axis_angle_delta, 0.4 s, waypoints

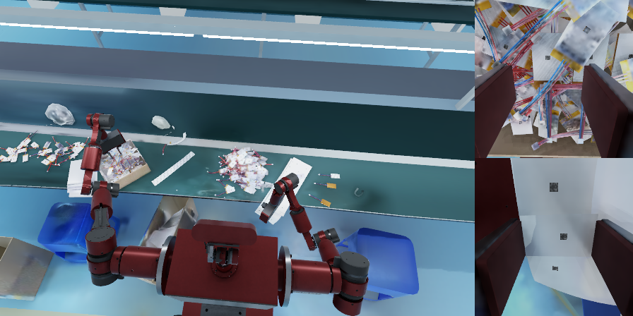R 348 -182 18, -10 6 -99, 84 -53 -12, 42. L 589 681 136, 0 1 -100, 67 -74 0, 41. Camera -136 -41 1335, 53 3 -84, 8 -100 1

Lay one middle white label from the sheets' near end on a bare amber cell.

right position: 0.3 -0.5 3.2; rotation: -0.47 -0.02 -0.88 0.2; gripper: 3.7
left position: 0.0 0.0 0.0; gripper: 4.2
